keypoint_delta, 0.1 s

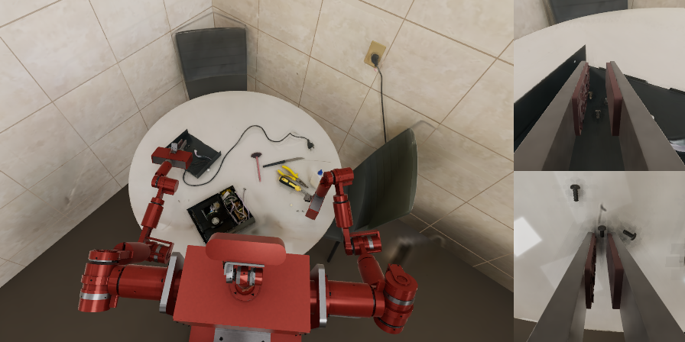R 279 1213 516, 0 100 0, 44 0 90, 8. L -329 1158 843, 18 36 92, 98 0 -19, 12. Camera 1225, 2 86 51, 100 -3 0

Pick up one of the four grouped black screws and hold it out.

R500499500503500507496500493 L500505498496501501504501499
